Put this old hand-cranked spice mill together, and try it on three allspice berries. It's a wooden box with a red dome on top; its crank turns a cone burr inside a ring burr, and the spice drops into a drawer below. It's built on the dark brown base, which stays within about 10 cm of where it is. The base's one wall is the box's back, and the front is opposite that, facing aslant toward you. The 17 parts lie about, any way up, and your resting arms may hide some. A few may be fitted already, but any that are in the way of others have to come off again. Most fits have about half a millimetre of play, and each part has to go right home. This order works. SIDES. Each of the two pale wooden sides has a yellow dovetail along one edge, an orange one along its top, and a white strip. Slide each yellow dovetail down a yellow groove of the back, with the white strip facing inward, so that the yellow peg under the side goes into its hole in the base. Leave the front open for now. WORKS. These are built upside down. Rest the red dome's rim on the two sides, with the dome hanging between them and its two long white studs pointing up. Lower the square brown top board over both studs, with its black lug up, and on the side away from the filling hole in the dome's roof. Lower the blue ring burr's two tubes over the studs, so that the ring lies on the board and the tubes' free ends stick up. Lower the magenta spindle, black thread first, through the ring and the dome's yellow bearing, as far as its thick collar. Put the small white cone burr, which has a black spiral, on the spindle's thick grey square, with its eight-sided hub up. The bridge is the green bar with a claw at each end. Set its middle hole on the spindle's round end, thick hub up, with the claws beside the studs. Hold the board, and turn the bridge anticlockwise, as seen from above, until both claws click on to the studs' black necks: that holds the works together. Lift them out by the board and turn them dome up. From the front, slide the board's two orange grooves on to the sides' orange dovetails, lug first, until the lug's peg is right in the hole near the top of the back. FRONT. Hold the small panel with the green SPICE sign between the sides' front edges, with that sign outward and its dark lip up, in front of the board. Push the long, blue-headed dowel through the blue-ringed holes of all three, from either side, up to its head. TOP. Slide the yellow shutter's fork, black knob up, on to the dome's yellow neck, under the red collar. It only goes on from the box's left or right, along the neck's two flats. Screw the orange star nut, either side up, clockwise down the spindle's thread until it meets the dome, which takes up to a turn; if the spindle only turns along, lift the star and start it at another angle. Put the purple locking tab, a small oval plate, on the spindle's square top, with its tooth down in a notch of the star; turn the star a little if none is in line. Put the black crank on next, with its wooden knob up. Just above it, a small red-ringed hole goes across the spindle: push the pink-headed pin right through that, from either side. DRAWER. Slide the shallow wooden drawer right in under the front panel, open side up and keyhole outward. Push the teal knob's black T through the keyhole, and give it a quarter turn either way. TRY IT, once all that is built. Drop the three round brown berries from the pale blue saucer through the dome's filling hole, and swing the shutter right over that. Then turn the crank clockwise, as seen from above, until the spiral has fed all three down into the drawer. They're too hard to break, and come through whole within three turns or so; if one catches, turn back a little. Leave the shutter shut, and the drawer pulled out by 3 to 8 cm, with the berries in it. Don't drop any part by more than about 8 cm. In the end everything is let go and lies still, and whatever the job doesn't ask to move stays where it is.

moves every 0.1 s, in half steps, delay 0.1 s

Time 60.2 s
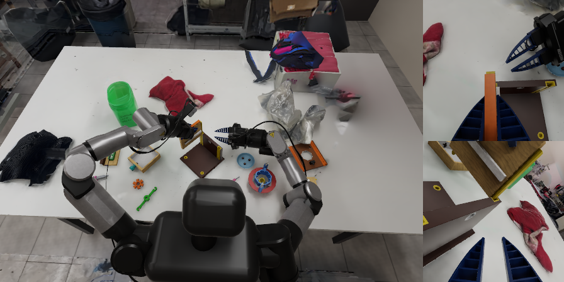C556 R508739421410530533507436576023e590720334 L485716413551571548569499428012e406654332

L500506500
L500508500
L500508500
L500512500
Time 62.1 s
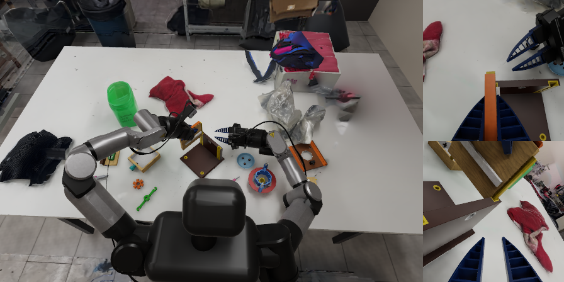C556 R508739421410530533507436576023e590720334 L485718414551571548569499428012e406655332

L502510499
L502512499
L500512500
L500512500
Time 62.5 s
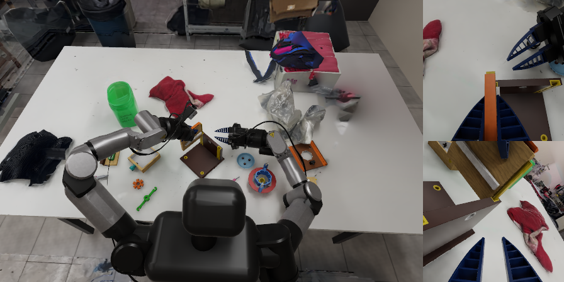C556 R508739421410530533507436576023e590720334 L485720414551571548569499428012e406655333

L500508500
L500508500
L500510500
L499512498
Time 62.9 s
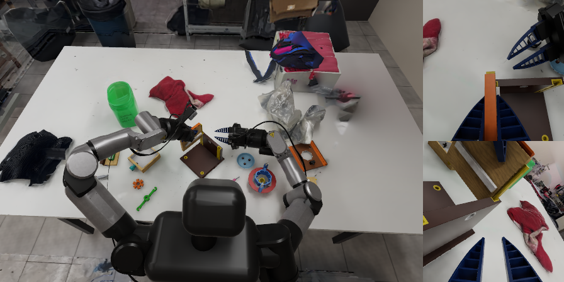C556 R508739421410530533507436576023e590720334 L485721414551571548569499428012e407655333

L500512500
L500508500
L502508499
L502510499
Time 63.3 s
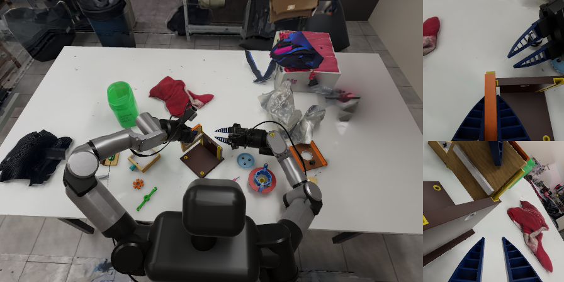C556 R508739421410530533507436576023e590720334 L485723414551571548569499428012e407656333

L500512500
L500510500
L500508500
L500508500
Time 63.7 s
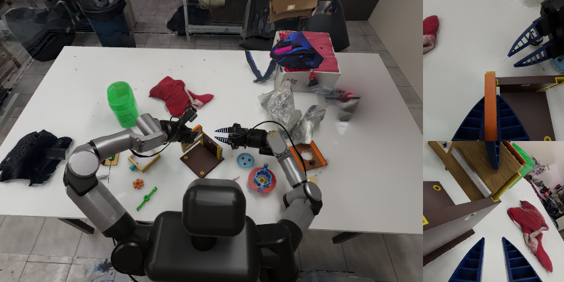C556 R508739421410530533507436576023e590720334 L485725414551571548569499428012e407656334

L500510500
L500512500
L500512500
L500508500
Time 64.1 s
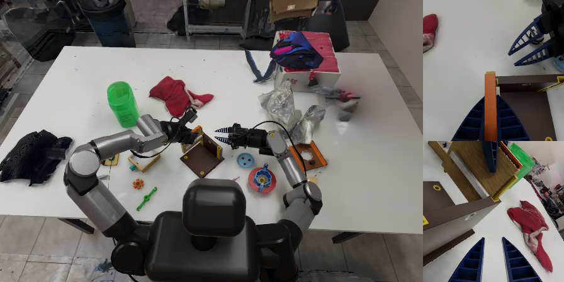C556 R508739421410530533507436576023e590720334 L485726414551571548569499428012e407656334

L500508500
L500510500
L500512500
L500512500
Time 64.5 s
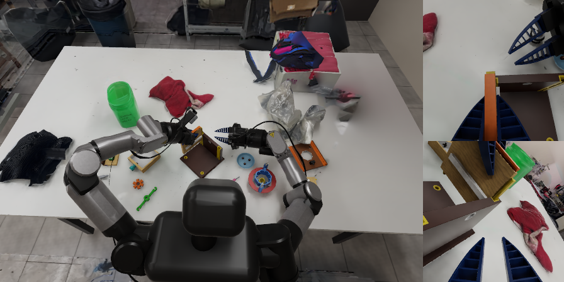C556 R508739421410530533507436576023e590720334 L485728414551571548569499428012e407656334

L500500500
L500500500
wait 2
L500508500
L500514500
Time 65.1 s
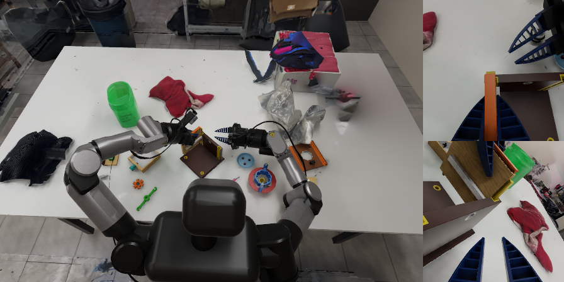C556 R508739421410530533507436576023e590720334 L485728414551571548569499428012e407657335

L500518500
L500522500
L500522500
L500522500
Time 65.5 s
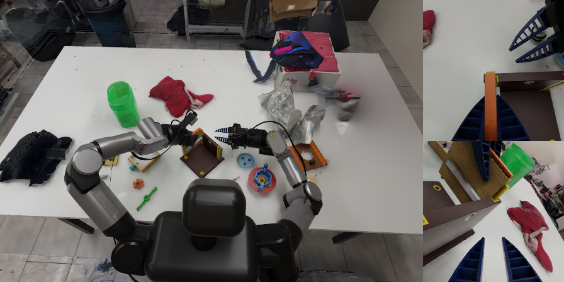C556 R508739421410530533507436576023e590720334 L485731414551571549569499428012e408657335

L499516498
L499514498
L499516498
L499516498
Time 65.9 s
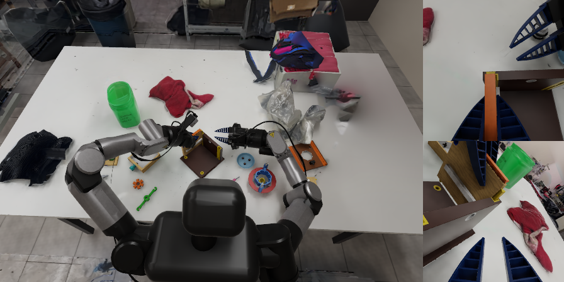C556 R508739421410530533507436576023e590720334 L486733414551571549569499428012e409657336

L499516498
L499516498
L499516498
L499512498
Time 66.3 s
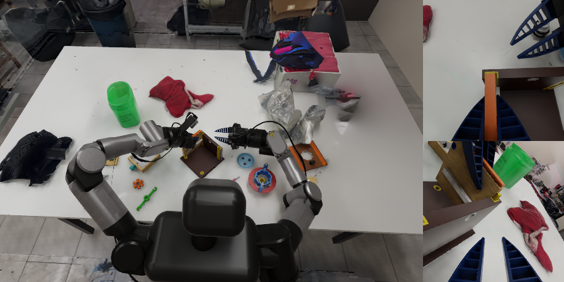C556 R508739421410530533507436576023e590720334 L486735414551571549569499428012e409657337

L499512498
L499514498
L499514498
L499514498
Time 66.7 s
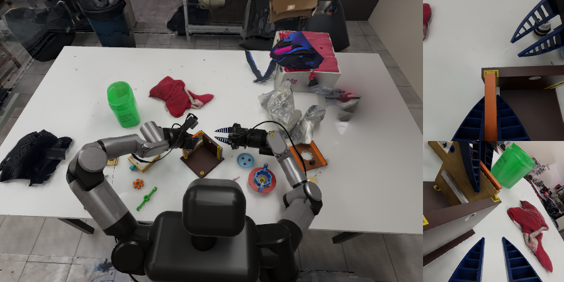C556 R508739421410530533507436576023e590720334 L486737414551571549569499428012e410658337

L499514498
L499514498
L499514498
L499514498
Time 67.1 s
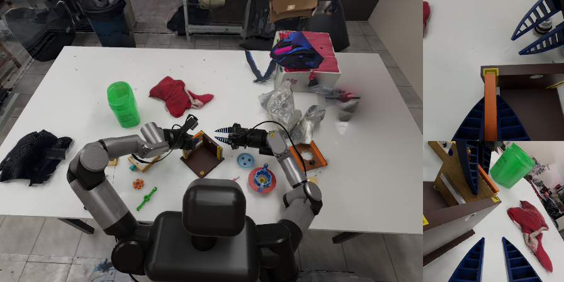C556 R508739421410530533507436576023e590720334 L486739414551571549569499428012e410658337

L499510498
L499508498
L499504498
L499504498
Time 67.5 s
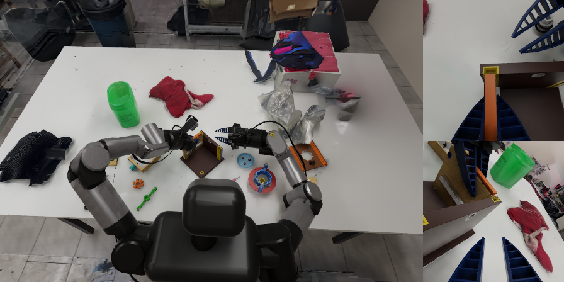C556 R508739421410530533507436576023e590720334 L486740414551571549569499428012e411658338

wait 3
L499502498499500503516
L499502498499500503516
L500502500501500502513
hold
hold
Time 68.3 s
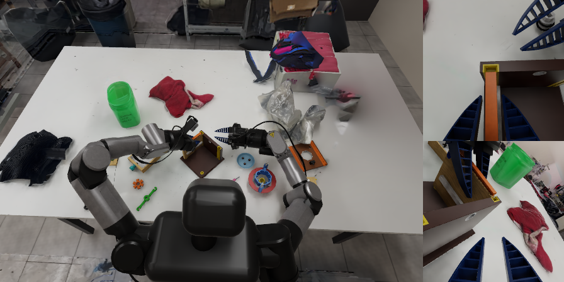C556 R508739421410530533507436576023e590720334 L485741414550571549570500428026e411657338

hold
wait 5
R509498504492504498500 L495488496
R518496509486506494500 L492478493
R522492511485504492500 L492470493
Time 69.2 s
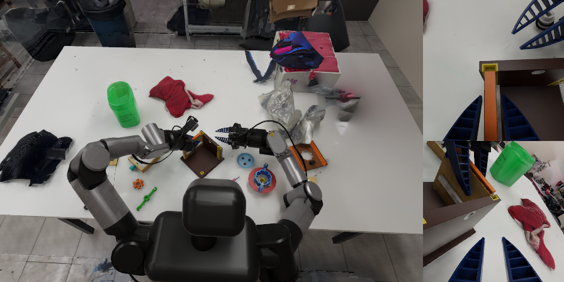C556 R509739422411532533508439579023e590719334 L485740413550572549569500428027e411657337

R521492509486504494500 L494472492
R520494508486504496500 L493472490499500498500
R518496504488504495500 L491472491
R518496504488504495500 L491470491
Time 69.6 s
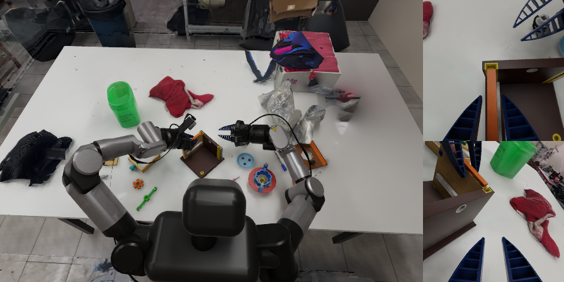C556 R512738423413538532508447584023e591714336 L483735412550572548569500428027e407656335

R520496503488504495500 L493470490
R520496503488506495500 L493470490
R514498501491504496500 L494478492
R520498499488504495500 L496488497
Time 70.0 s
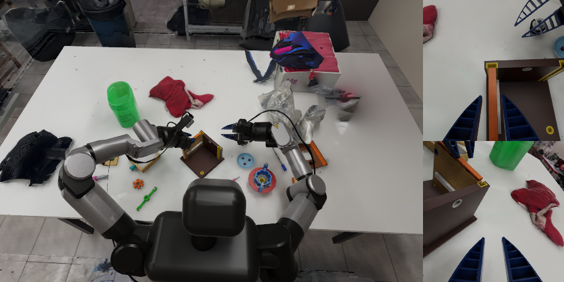C556 R516737424416543532510455589023e591710337 L481729410550572548569500428027e404656331

R527498499484506495500 L499496498
R531494499486508494500
R529496498486508494500
R528498497486506494500
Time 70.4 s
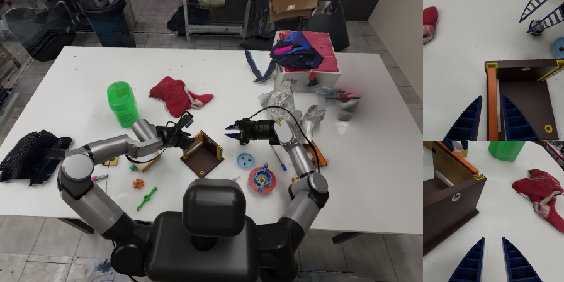C556 R521737423418549530513465593023e592706337 L481728410550572548569500428027e403656331

R529498496486506494500
R531496495486508494500
R531496495487508493500
R522498495491506496500
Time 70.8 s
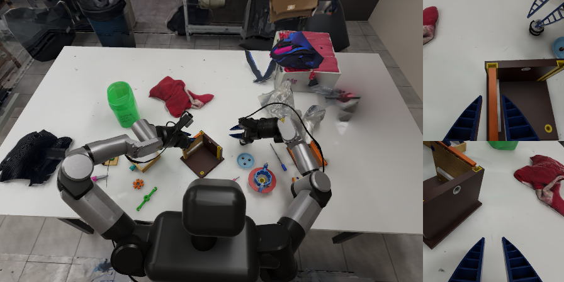C556 R527737422422555528517475595023e593703337 L481728410550571548570500428027e403656330

R524498494491506496500
R527500490488506495500
R529498491488506495500
R529500491488508495500
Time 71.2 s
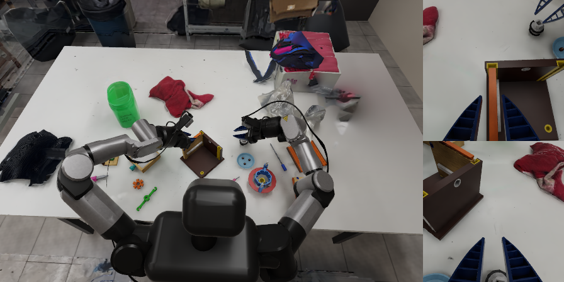C556 R532737420424560527521482596023e595700337 L481728410551571548570500428027e403656330

R529500491488508495500
R529498487488506495500
R528498489489508497500
R528498489491508496500
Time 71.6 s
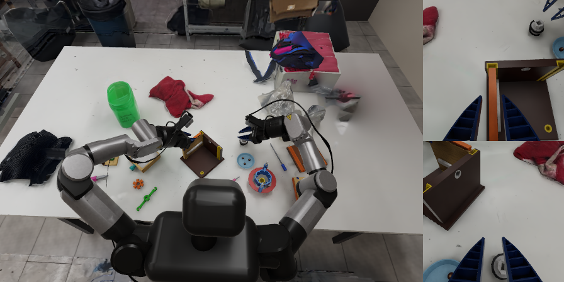C556 R537737418428564526526490596023e596697336 L481728410551571548569500428027e403656330

R529500487490508494500
R529500487488508495500
R522500491492504498500
R522500491494506497500
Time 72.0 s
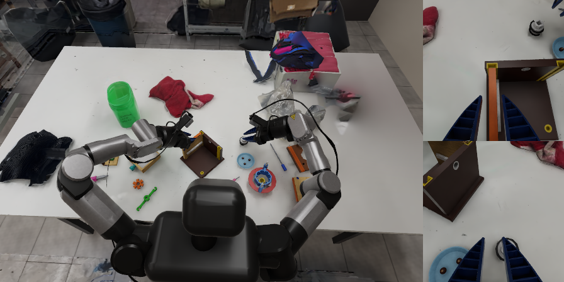C556 R542737416431568525530496595023e598696335 L481728410551571548569500428027e403656330

R525500487491508496500e512476489
R528500485491508496500e512474489
R530502489490508494500
R527500486491506496500
